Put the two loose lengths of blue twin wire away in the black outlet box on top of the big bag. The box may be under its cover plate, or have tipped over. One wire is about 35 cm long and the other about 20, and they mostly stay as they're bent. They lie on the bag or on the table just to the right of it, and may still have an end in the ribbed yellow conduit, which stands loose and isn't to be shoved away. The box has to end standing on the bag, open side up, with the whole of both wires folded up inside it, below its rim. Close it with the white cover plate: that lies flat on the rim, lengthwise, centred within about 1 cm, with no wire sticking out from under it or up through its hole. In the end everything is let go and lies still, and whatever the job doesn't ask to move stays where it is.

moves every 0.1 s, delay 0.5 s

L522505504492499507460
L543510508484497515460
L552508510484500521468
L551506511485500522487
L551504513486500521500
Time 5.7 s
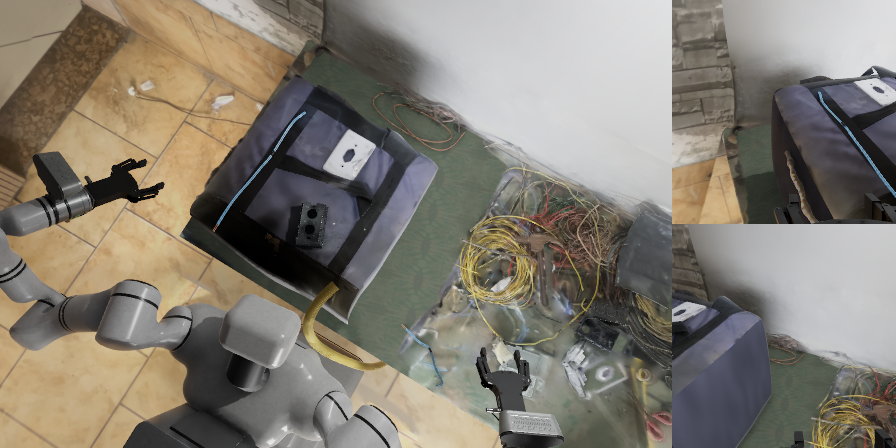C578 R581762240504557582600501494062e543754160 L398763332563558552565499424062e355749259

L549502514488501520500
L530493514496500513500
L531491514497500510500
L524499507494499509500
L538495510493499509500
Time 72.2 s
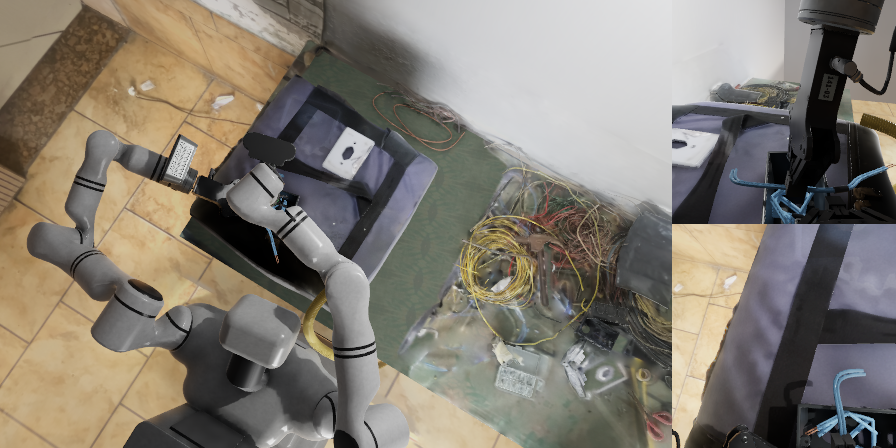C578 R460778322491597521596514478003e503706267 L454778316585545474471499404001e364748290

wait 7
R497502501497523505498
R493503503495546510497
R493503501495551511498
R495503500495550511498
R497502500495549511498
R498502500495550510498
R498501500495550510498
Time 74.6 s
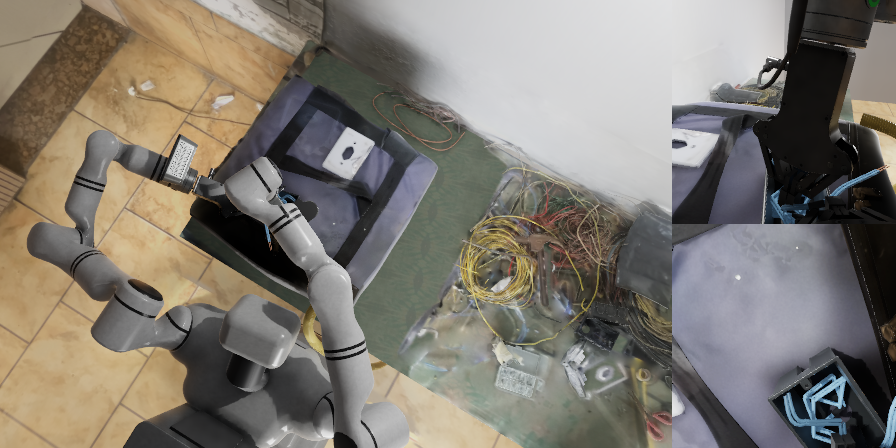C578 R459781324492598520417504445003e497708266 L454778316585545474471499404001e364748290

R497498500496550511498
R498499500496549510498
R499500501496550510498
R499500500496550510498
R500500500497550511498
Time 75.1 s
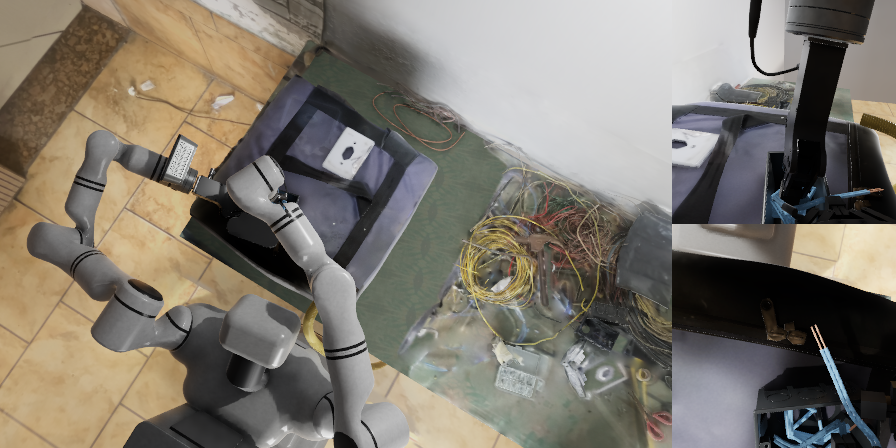C578 R459780324491598519414483549003e497708266 L454778316585545474471499404001e364748290

R499501500497549511498e507506503
R501501500496549510498e503507502
R500502499495550510498
R499501498495549511498
R499500499496549511498
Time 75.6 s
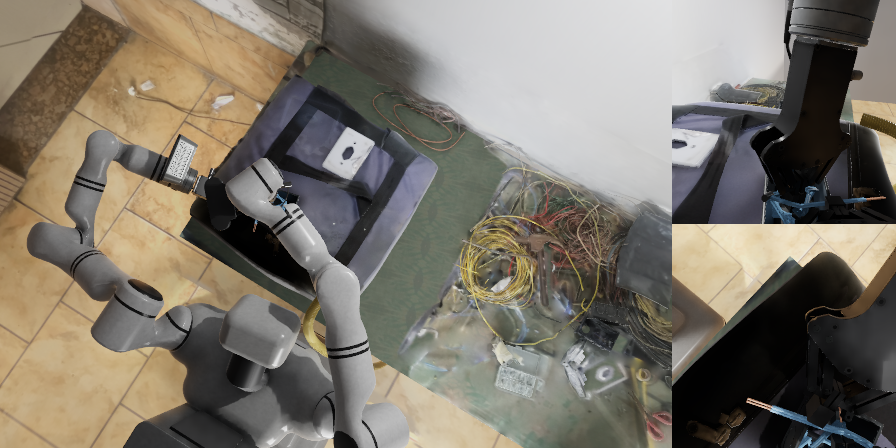C578 R458781323491598520499480598003e499709267 L454778316585545474471499404001e364748290

R499500499496549511498
R498499500496550511498
R498499501496550511498
R498500500496550510498
R499500499496550510498
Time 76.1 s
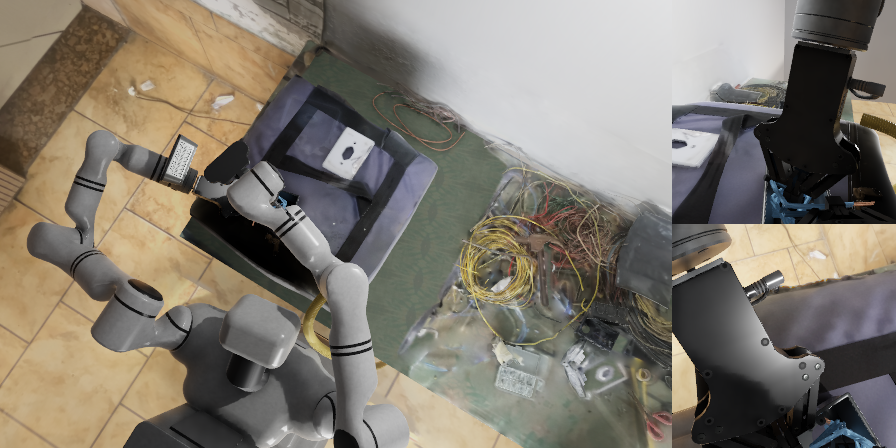C578 R460782323491598519583496555003e501711268 L454778316585545474471499404001e364748290

R503503498496549511498
R508507497496549511498
R512508497495550511498
R512508497495549510498
R507504499498527506514e508510502
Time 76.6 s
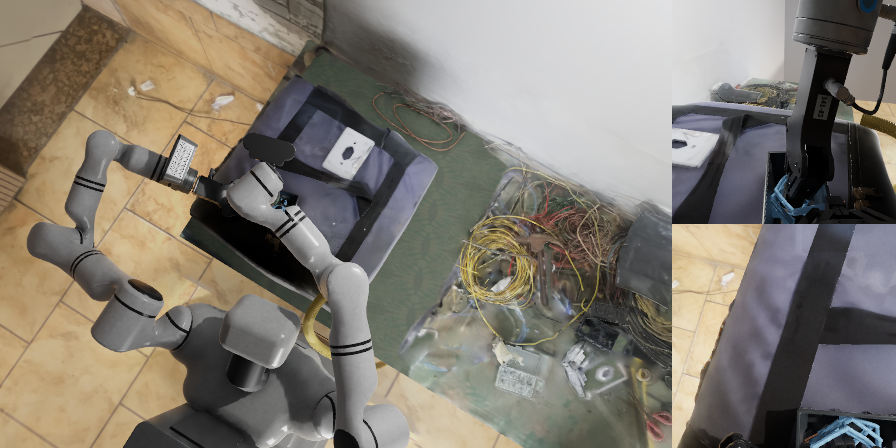C578 R460782323492598520590516459003e502712268 L454778316585545474471499404001e364748290

R501500500500504501505e503507501
hold
hold
hold
R498499500
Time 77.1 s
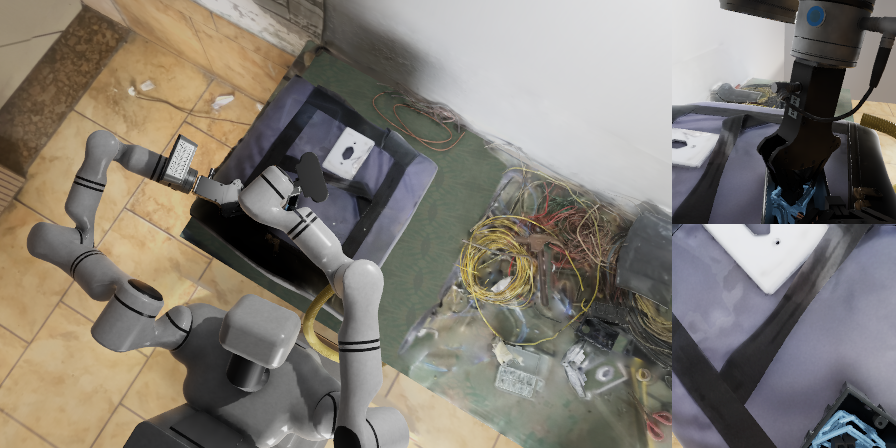C578 R464786322491598520529522407004e507714269 L454778316585545474471499404001e364748290

hold
hold
hold
hold
hold
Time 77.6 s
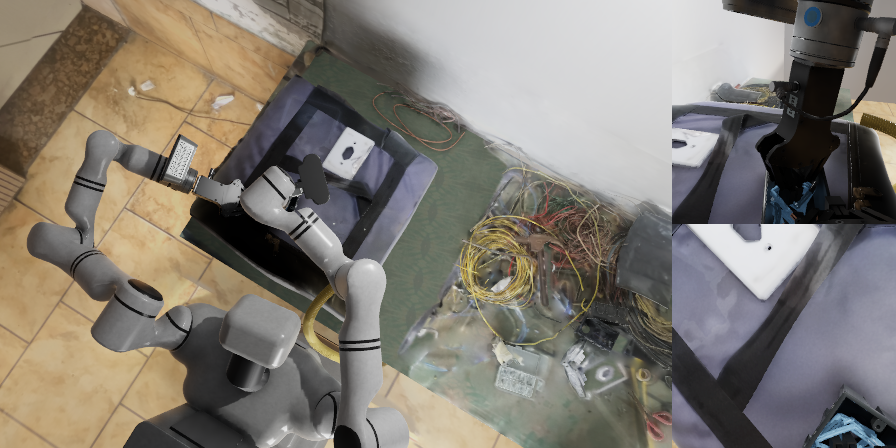C578 R465786322491598520528521406006e507716269 L454778316585545474471499404001e364748290

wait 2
R501488497
R502476495
R503471495501497500512
R504473495501493499512
R508482494501473494508
R510490494502455490500
R512495495502452490500
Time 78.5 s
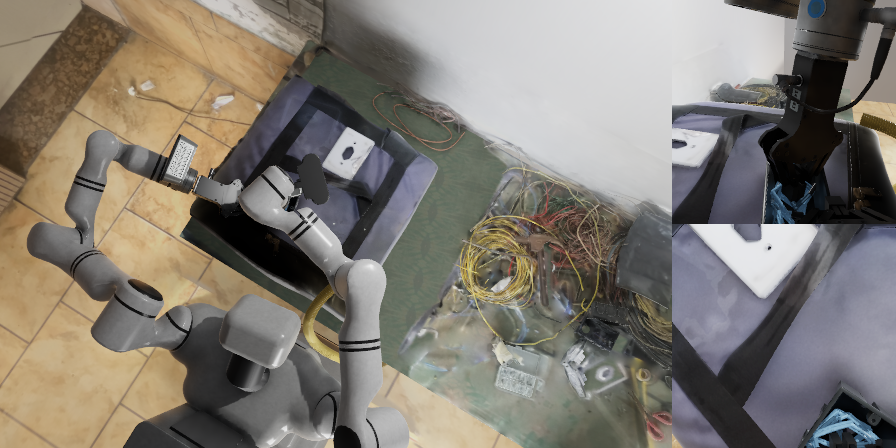C578 R465783321491598519528521406006e507714269 L454778316585545474471499404001e364748290

R512496495502452490500
R512496494501452490500
R512496494501451491500
R512496495501451492500
R513496494500452492500
